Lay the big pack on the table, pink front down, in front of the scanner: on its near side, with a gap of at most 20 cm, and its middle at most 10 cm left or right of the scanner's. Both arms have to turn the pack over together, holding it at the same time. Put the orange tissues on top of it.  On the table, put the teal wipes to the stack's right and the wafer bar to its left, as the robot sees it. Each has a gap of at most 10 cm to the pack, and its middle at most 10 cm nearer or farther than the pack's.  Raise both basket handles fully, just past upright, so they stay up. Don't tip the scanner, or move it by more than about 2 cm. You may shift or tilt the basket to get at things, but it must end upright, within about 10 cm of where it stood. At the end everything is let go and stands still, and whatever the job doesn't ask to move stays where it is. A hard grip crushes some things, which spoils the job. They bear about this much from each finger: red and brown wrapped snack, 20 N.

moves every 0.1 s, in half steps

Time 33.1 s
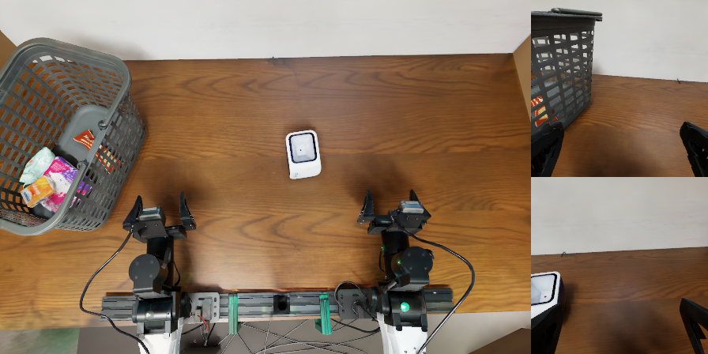C572 R573690305502509600600499498097 L440688300489507599599497511096

L490486500494496506466
L478472501485492511466
L456436504473486523484
L440394505470482533500
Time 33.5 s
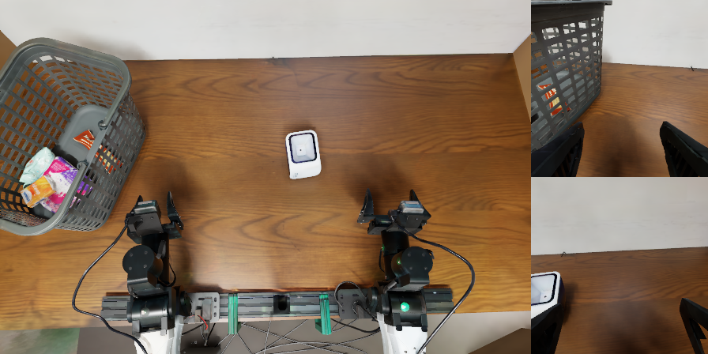C572 R573690305502509600600499498097 L437689300483519597599501517063

L429372511464486540500
L423368515458488544500
L415372520454494542500
L409374524452498540500
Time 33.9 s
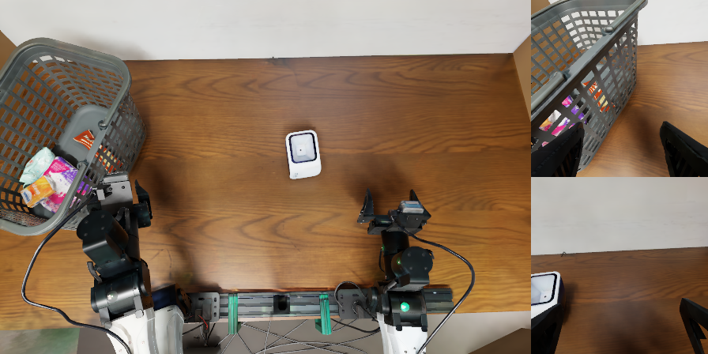C572 R573690305502509600600499498097 L421670301466545583594525525063

L399386525448502536500
L393394529446508534500
L386416531443516531500
L382434533441522529500
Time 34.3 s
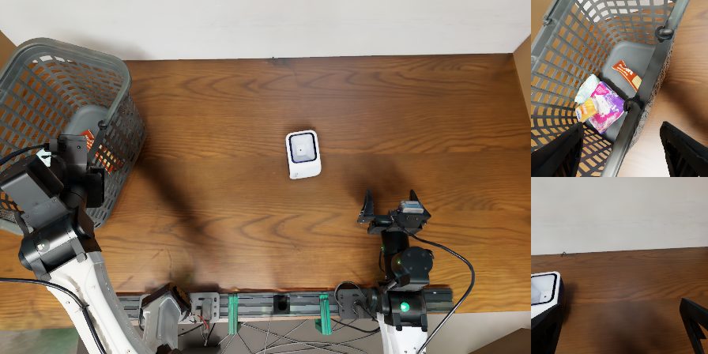C572 R573690305502509600600499498097 L402659305461569561591540513063

L382470533437532527500
L384484531437540529500
L391512525435548529500
L393530521433552527500
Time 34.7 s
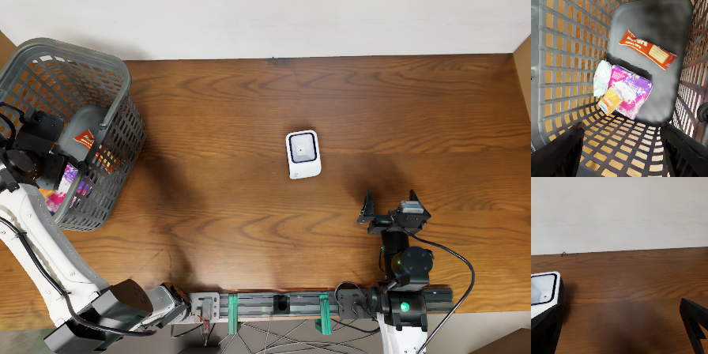C572 R573690305502509600600499498097 L385661310465585539587545480063

L399548515433556523500
L401558514435558519500
L407574510437560513500
L412584508440560507500
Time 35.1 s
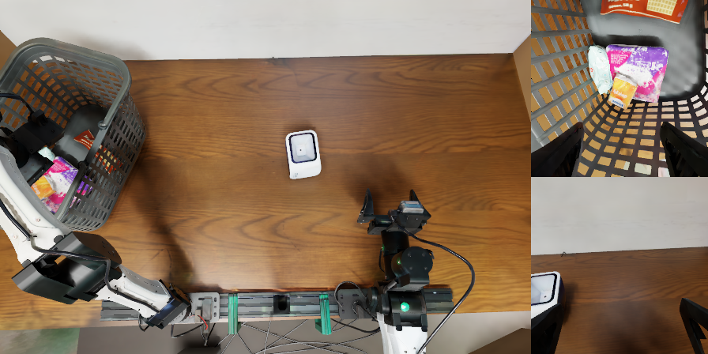C572 R573690305502509600600499498097 L371674313470594517575534443063

L424592503446552498500
L432596499452544492500
L450580496466530490500
L464564496476520491500
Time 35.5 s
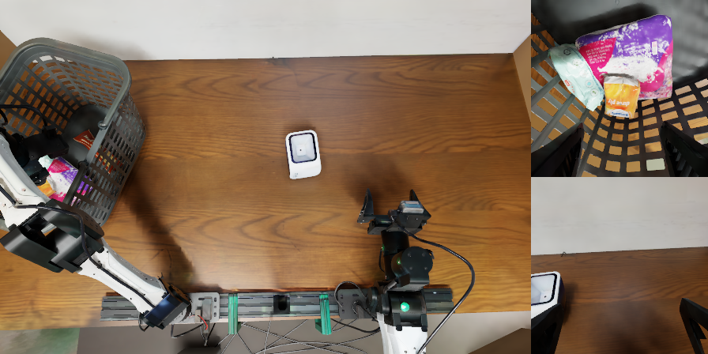C572 R573690305502509600600499498097 L362692313479598498564512424063

L478528497488512495500
L484506501496506500500
L488494499
L488494499
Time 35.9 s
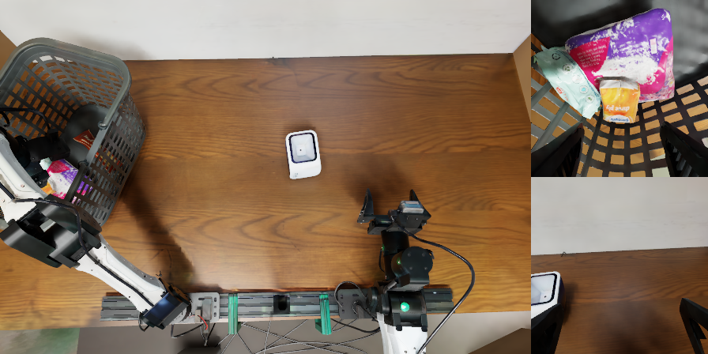C572 R573690305502509600600499498097 L361694313481598495561508422063

L488496499
L488496499
L490500500
L496502498
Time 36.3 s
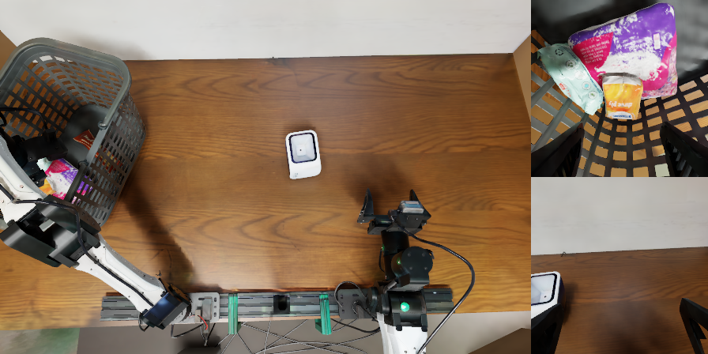C572 R572690305502509600600499498097 L360693312480598496561509421063

hold
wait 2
L498510500
L496520500
L496542498498502498500
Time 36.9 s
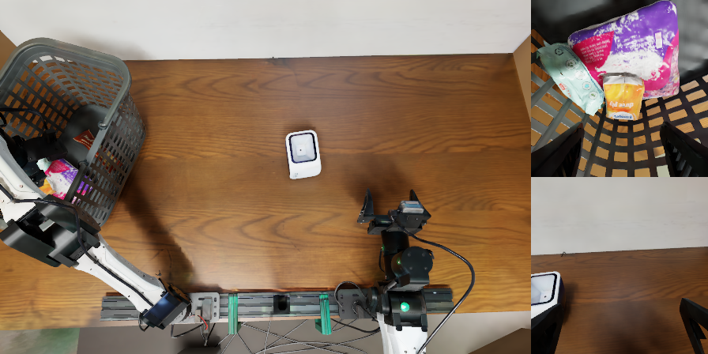C572 R572690305502509600600499498097 L359695313480598496561509421063

L496560496496502496500
L498568492494502494500
L498568492494502494500
L500564492496502494500
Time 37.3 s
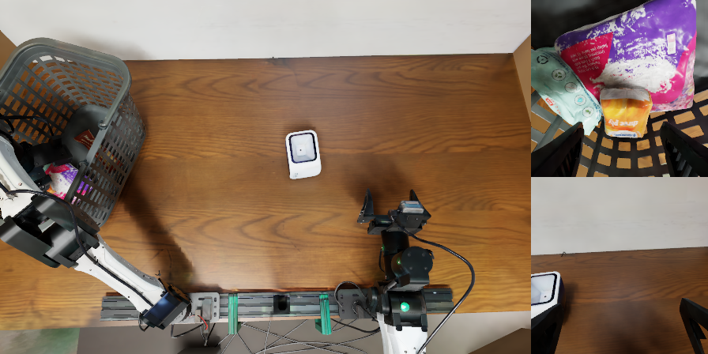C572 R572690305502509600600499498097 L357703313481598495560508420063

L502560492496502494500
L502552492496502494500
L502548492496502496500
L502546490
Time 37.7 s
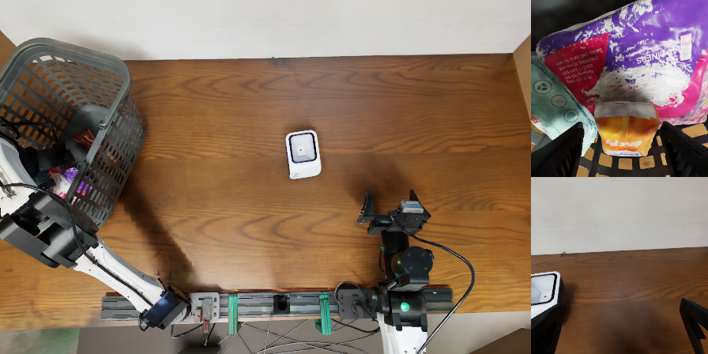C572 R572690305502509600600499498097 L356710312481598494560507420063

L503546488
L504534490
L506526492
L506520494
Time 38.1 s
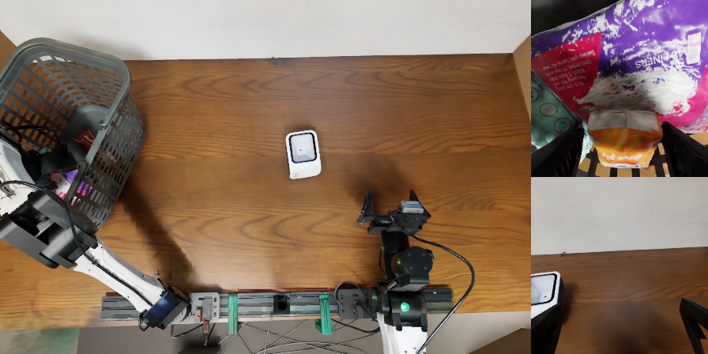C572 R572690305502509600600499498097 L356712311481598494559506420063

L506520494
L506520494
L506520494
L506514496
L504508498
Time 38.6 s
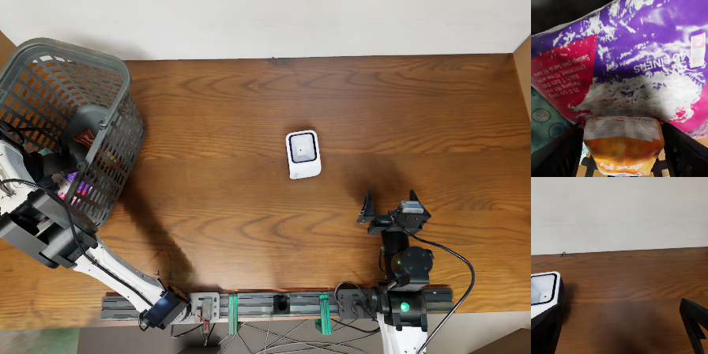C572 R572690305502509600600499498097 L356714311482598493559505420063

L504506498
L502504498
hold
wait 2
L502502498500500498495
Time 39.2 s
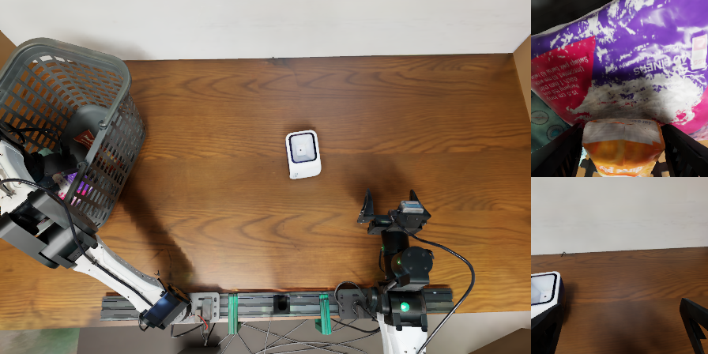C572 R572690305502509600600499498097 L356714311482598493559505420062

L502500498500500498495
L502500500500500500492
L502500502500500500492
L502500502500500500492
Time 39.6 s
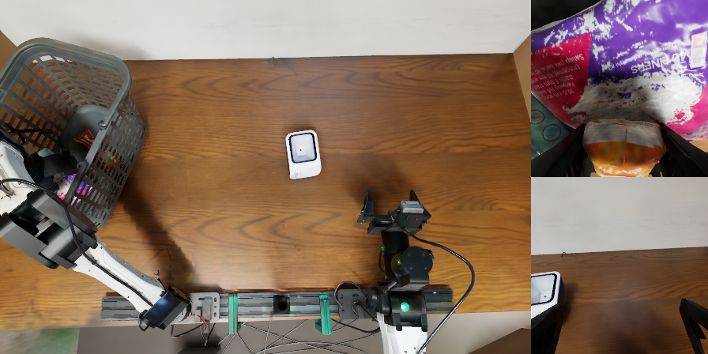C572 R572690305502509600600499498097 L356715310482598492560505420052

L502498504500500500492
L502498504502500498492
L502498504502500500492
L502498506502500500492
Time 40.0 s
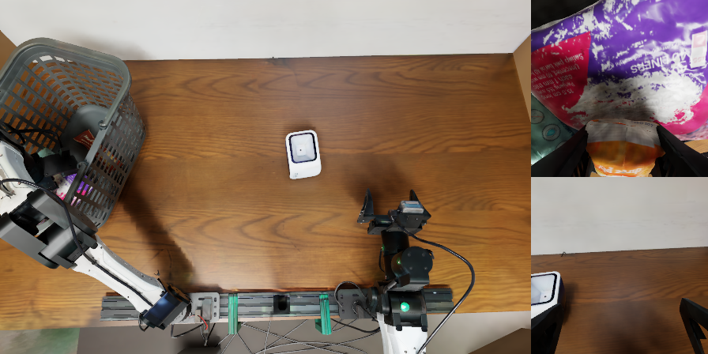C572 R572690305502509600600499498097 L356715310482598492560505420046

L502498504502500498495
L502498504502500498495
L500498506502500500506
L500498506
L500498506
L500498504
L500498504
L500498504
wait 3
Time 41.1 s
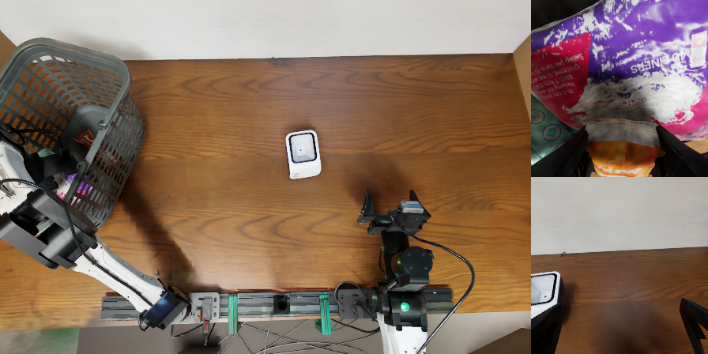C572 R572690305502509600600499498097 L356715310482598493560505420046

L500482504
L500466504
L502438504
L502414504500498506500
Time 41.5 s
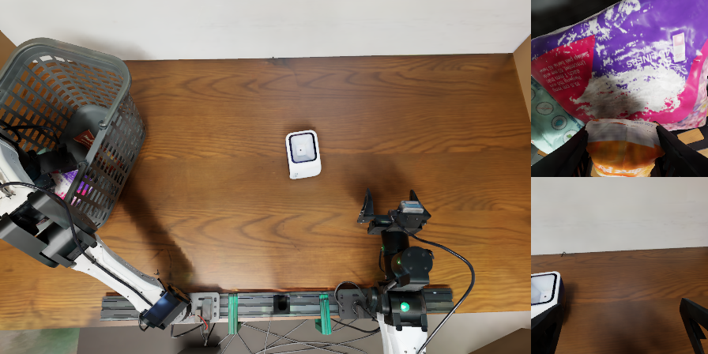C572 R572690305502509600600499498097 L358709311486599493560503420046

L516382509503498514500
L527362513507498520500
L551348512509498526500
L562324511514496535500
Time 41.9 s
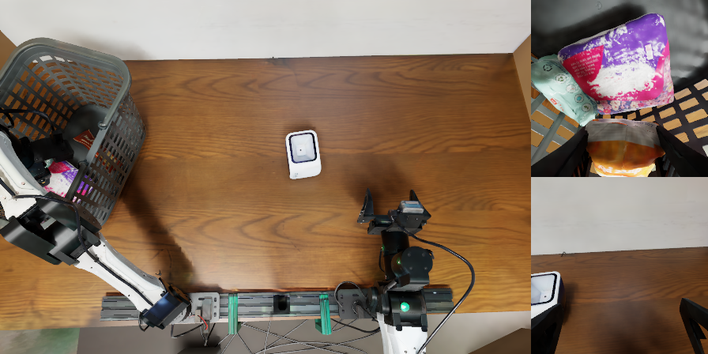C572 R572690305502509600600499498097 L364694313484599494559505420046

L576314503520494541500
L582316498524492545500
L597338490526490543500
L607362483524488539500
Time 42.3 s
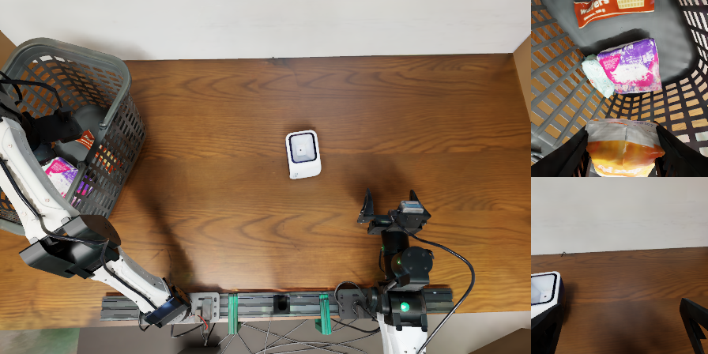C572 R572690305502509600600499498097 L380668317467594509556527421046

L621394477523486531500
L625412480525484527500
L633440480527480517500
L637460480528478511500
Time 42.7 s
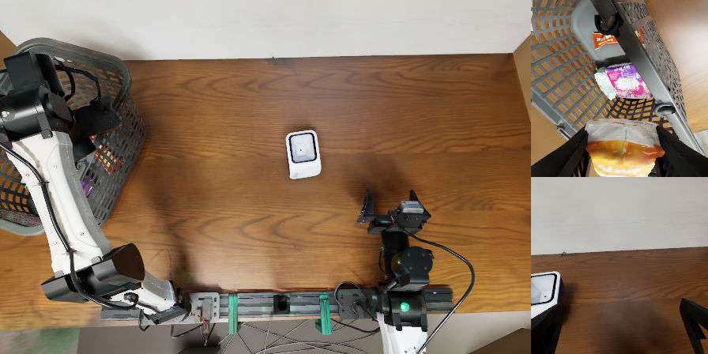C572 R572690305502509600600499498097 L401657318460590519553540425046

L637494480522474501500
L633518484518470493500
L621546483511462482500
L613562485507458478500
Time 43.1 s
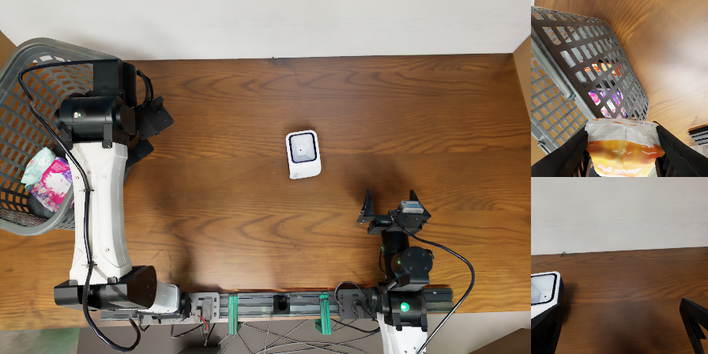C572 R572690305502509600600499498097 L429662319465591522562540432046

L605574487501452476500
L603582491495452472500
L598596494489448473500
L594608496483446473500
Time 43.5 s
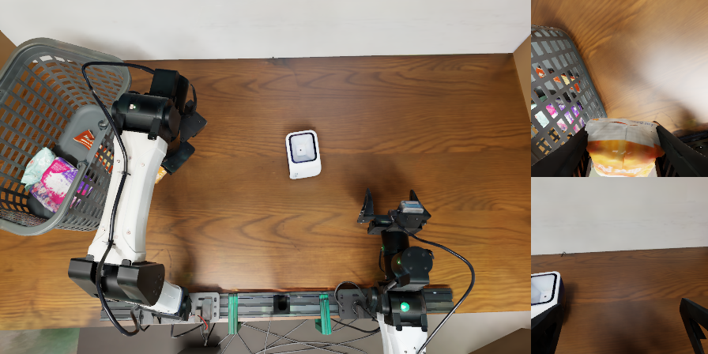C572 R572690305502509600600499498097 L447676318476597511579526444046

L592614498481444477500
L588614500479442479500
L582618498477442483500
L578620496477444487500
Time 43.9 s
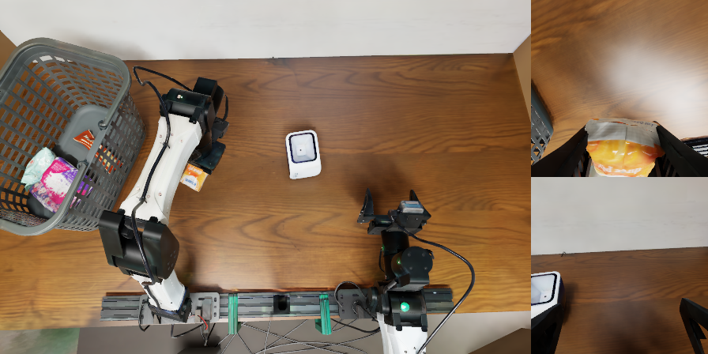C572 R572690305502509600600499498097 L462696320488599493593509465046

L572626493476446491500
L566630491476448493500
L553630488478454495500
L541628486480462499500
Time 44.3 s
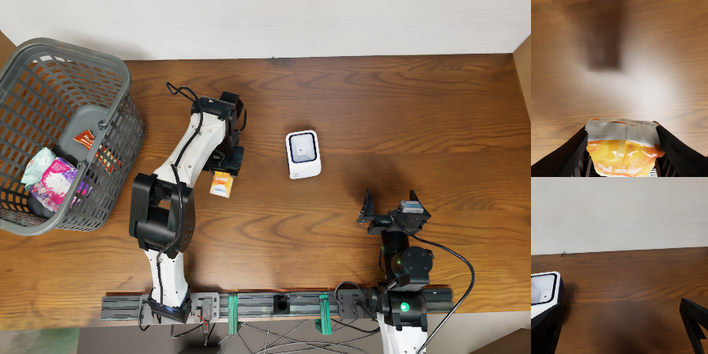C572 R572690305502509600600499498097 L473718321498598479599499488046

L523602483486474501500
L511580482492486504500
L499556484496494506500
L495546486500498508500
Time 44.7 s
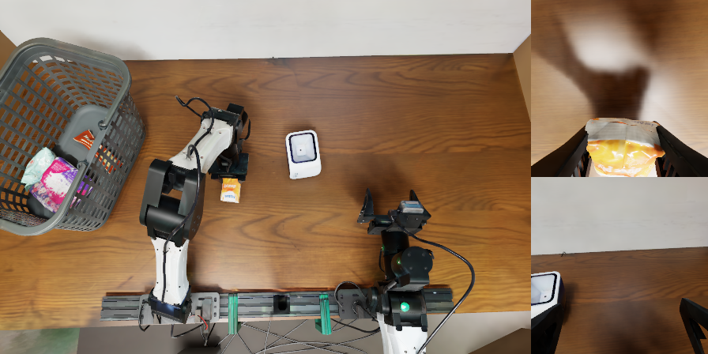C572 R572690305502509600600499498097 L476731321502597475600497497046

L493530484498500508500
L493516484498502508500
L493508488500502508500
L493506488500502508500
L493506488500502508500
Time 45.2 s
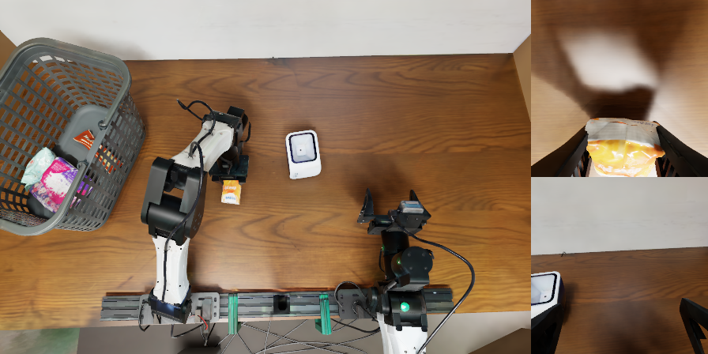C572 R572690305502509600600499498097 L476733320502597475600497498046

L493506488500502508500
L492504492502502508500
L492500498502502506500
L492496502
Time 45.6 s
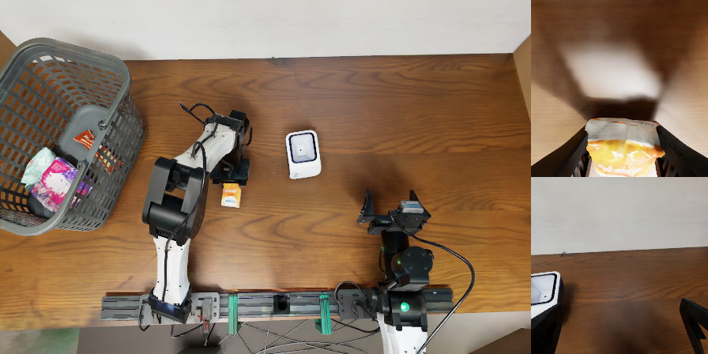C572 R572690305502510600600499498097 L476735318500596473600499497046

L494494504
L498494504
L500494504
L500494504
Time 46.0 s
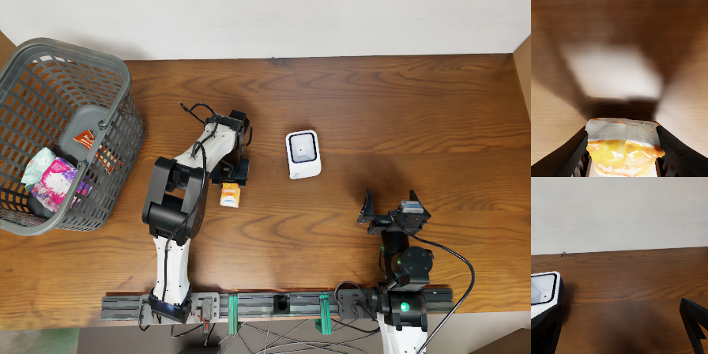C572 R572690305502510600600499498097 L475735319499597474600501497046

L502496504
L502496504
L502496502
L502496502
L502496502502500498518
L502496502502500498518
